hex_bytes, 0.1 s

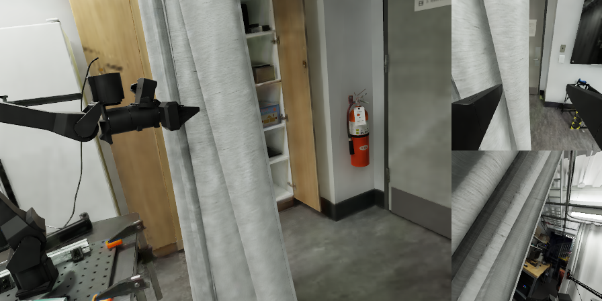R -118 119 765, 85 8 52, 52 -1 -85, 86. Camera 425, -5 30 95, 99 17 0

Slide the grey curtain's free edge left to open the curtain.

80F804800800800800000
